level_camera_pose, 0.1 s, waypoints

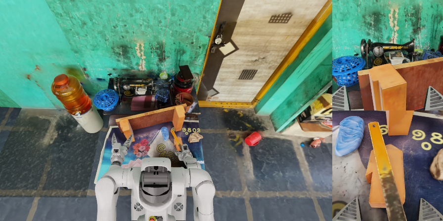R 164 1471 484, -11 82 56, 98 0 19, 91. L -279 1221 511, 0 32 95, 100 2 -1, 118. Camera 1507, 2 86 51, 100 -3 0
R541868371489582556598500519091 L430805378500532595600502499118

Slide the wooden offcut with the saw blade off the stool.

R540870373489582557598500519092
